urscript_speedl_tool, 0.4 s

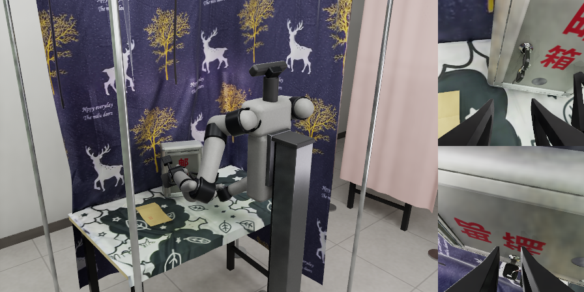R -143 818 1810, -67 -25 70, -7 96 28, 20. L -230 805 1722, -17 50 85, 93 -22 31, 36. Camera 959, 0 34 94, 100 0 0

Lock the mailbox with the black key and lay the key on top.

speedl(in_tool([0.000, 0.000, 0.000, 0.00, 0.00, 0.00]), a=5) # right
rq_move(199) # right
speedl(in_tool([0.003, 0.031, 0.014, 0.07, -0.01, 0.18]), a=5) # left
rq_move(168) # left
